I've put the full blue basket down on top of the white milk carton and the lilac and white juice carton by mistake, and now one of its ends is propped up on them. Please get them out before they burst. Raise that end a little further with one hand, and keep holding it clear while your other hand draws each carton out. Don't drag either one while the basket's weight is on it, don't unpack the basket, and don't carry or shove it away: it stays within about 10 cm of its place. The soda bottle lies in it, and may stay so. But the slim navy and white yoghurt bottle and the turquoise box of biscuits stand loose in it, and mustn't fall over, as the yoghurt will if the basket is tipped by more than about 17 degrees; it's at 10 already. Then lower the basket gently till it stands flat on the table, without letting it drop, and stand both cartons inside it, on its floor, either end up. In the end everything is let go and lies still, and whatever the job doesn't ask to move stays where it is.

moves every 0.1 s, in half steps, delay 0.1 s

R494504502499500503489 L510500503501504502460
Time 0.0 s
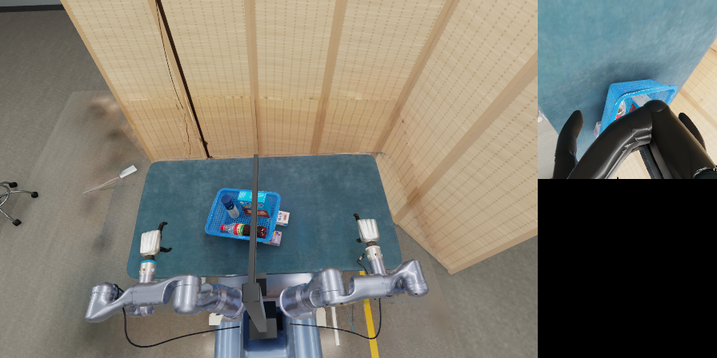C557 R596798383455582536490455589102e609722307 L382790369550570550482452586100e370721295

R489506504497500503489 L519500505501508504460
R481510507498502505500 L537502511500514506479
R476512509498502505500 L548502513500520511500
R472516511497500508500 L565502518501526513500
R469516514495500509500 L572502519501528513500
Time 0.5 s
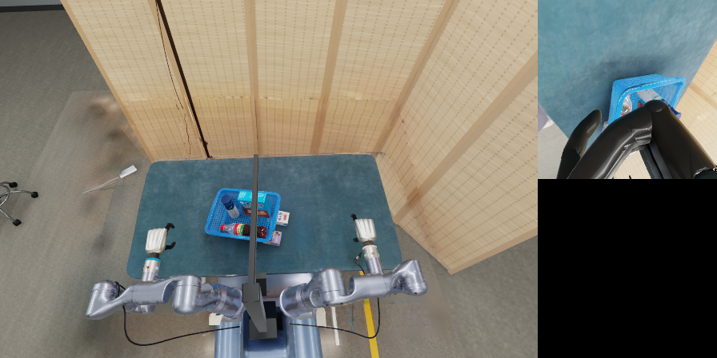C557 R592801385452581534493457590093e609724309 L392790373551575543500450587059e369721299

R477512511496502506500 L555502515501520508500
R471512514495502509500 L555502515501522508500
R465518516494502511500 L565504518501526513500
R465518514495500510500 L563502518503524512500
R465520514495502510500 L562502516502524510500
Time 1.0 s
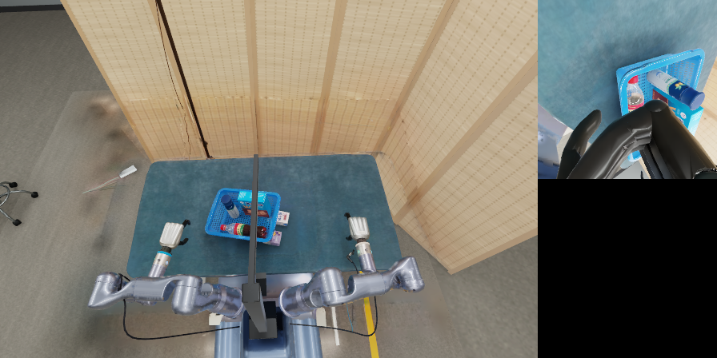C557 R585805388446578532497461592093e608727312 L407791377550579534522450584059e370721305

R460522518494502511500 L567502519501528513500
R459518516494500511500 L562500516501526513500
R459520516494502511500 L560500517503524512500
R456524519494502511500 L568502521501526514500
R457520517494502511500 L563500518502524510500
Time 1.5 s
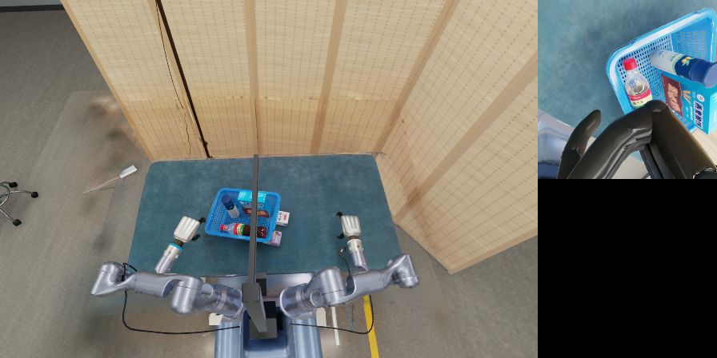C557 R576810391441575529502466594093e607731315 L421792381548584525543453577059e371720313

R457520517494502511500 L562500516502526510500
R453524518492502514500 L565502518501528514500
R457522517494502511500 L560500517501524514500
R458522519494502511500 L562500516503524512500
R454526520492502514500 L567502517501526514500
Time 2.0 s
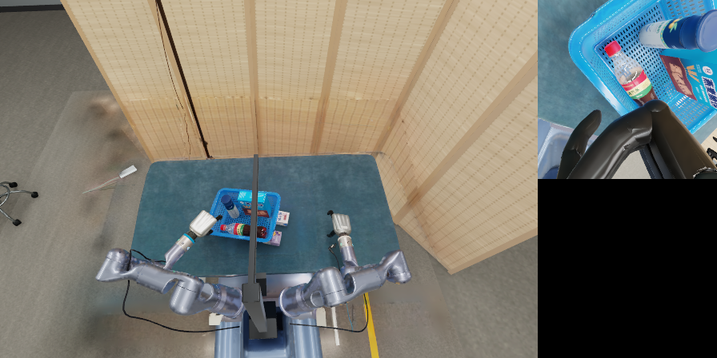C557 R565816396433570525508473596093e604738321 L438792386542589515566459563059e375717324

R457522517494502511500 L560502515503524512500
R459522516494502511500 L560502515503524512500
R456526519492502514500 L567504517501528514500
R460522518494502511500 L562500515501524513500
R460522518494502511500 L559502513501524513500
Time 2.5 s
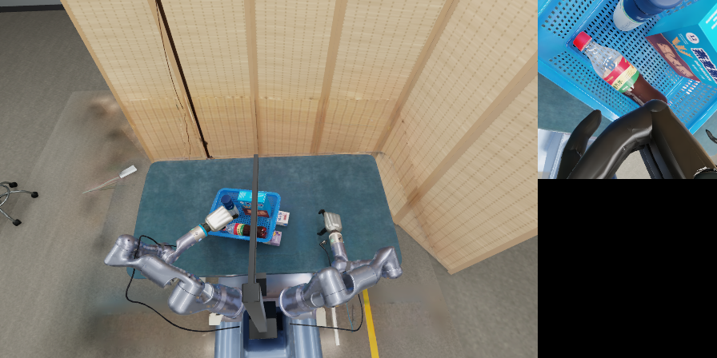C557 R555822400427565523512479597093e600744326 L453793389534594508582466547059e381714334

R456526519492502514500 L564504516501526514500
R459524516492502512500 L560502515503524512500
R459522516494502511500 L563502512503524512500
R457524521492502512500 L566504515503528514500
R460524518494502511500 L561500513503526512500
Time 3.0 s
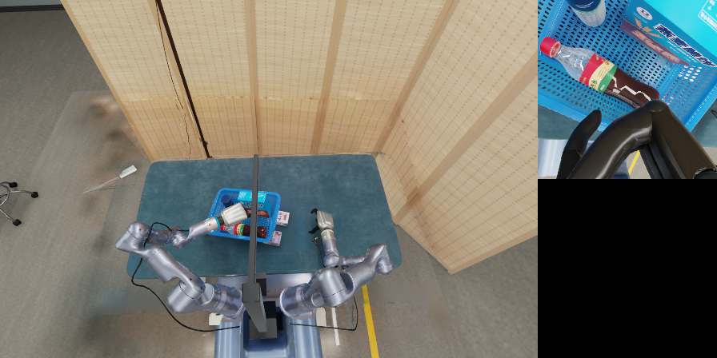C557 R547828404422559520516487598093e596749330 L467793393526597503592474529059e389711344

R462520517494502511500 L559502513503524514500
R461522515494502511500 L568504514501526514500
R465516514495500510500 L561504513503524512500
R466516511495500510500 L559504513503526514500
R466518513493502509500 L563508514502528516500
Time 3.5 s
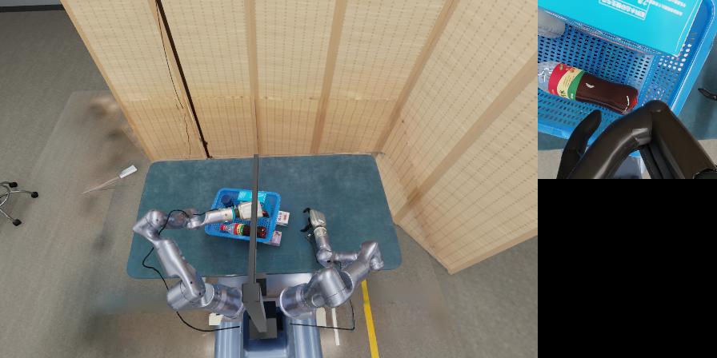C557 R538833407417553519518493598093e591754335 L484794397514599499599486507059e404708354

R468516512495502509500 L561502513505526513500
R474512510496500506500 L551506510504522511500
R480510508498500505500 L544508509503520512500
R481508507498502505500 L542506507504518509500
R485506506 L532504505503514507500
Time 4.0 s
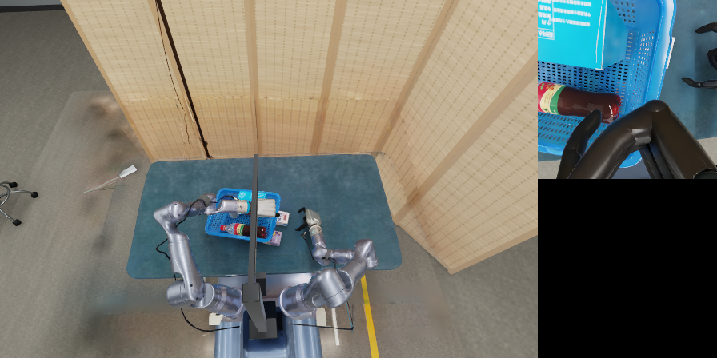C557 R533836409415549518520497598093e587756337 L495794400506600500599494491059e417707360

R487504505497500503500 L525506503500512506500
R489504504 L520506503501510504500
R491502504 L518506502501508504500
R491502504 L515506500500506504500
R493502503499500503500 L513504501501508504500
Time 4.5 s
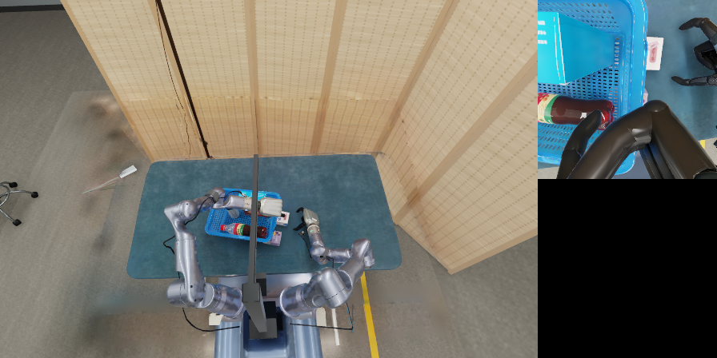C557 R531836410414548518520499598093e586757338 L500795401502600500599498484059e425708362

R494502502 L508504499501506502500
R493502503 L508506499501504502500
R489502504499500503500 L511508500499504503500
R491502504 L508506499
R494500502 L502504499
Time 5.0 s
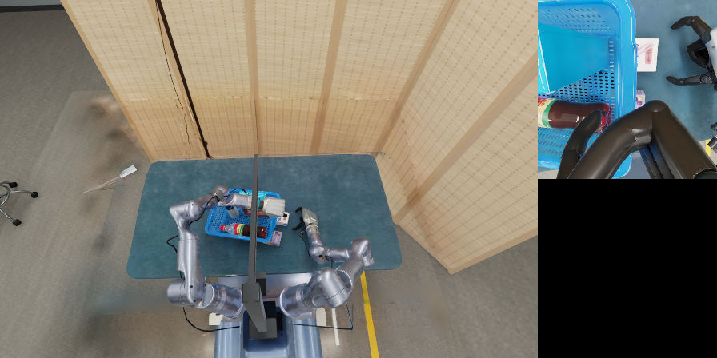C557 R529837411414547517520500598093e585757338 L502796402500600500598499481059e428709362

hold
hold
hold
hold
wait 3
R492502501 L500506500
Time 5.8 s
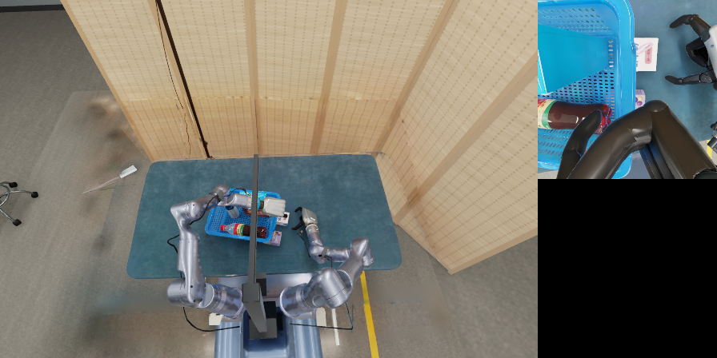C557 R528837411413547517520500598093e584758339 L502797401500600500598500480059e429710363

R484504502 L500512500
R472504506 L500524500
R467504509 L498530501
R471502507 L497524499
R478502504 L498518501
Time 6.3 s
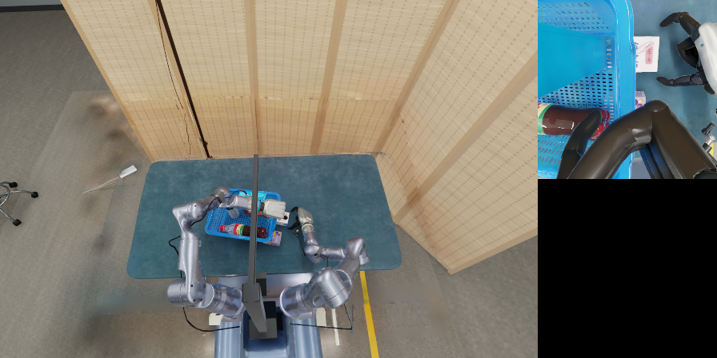C557 R522838412413547517519500598093e581760340 L502802401500600499598500480059e429713363

R483502507 L499518503
R483500505 L501516502
R484500504 L501514502
R487500505 L499512503
R489500504 L498512501
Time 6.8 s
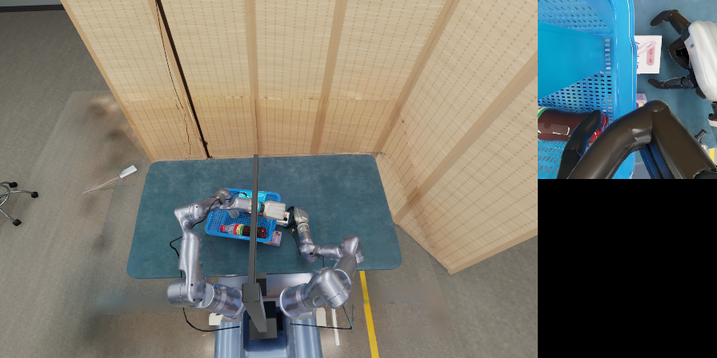C557 R518838413413547517519500598093e577761342 L502806401500600499598500480059e429716364

R489500504 L498512501
R491500504 L500508500
R496500501 L501504502
hold
hold
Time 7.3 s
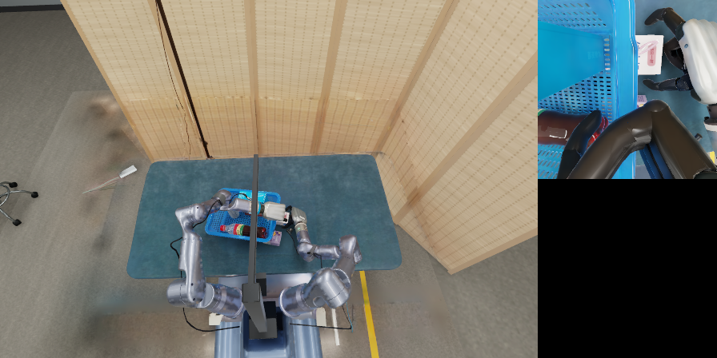C557 R516838413413547517519500598093e575762343 L503807401500600500598500480059e429718364

hold
hold
L498500501500500500460
L498500501500500500460
L498500501500500500470
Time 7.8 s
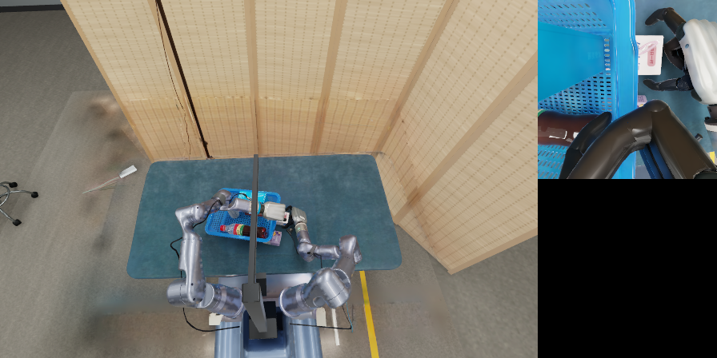C557 R516838413413547517520500598093e575762343 L502808402499600500598500480014e429718364

L504496499502500499489
L506496498499500498495
L506496498499500498495
L506496498499502498495
L503496497
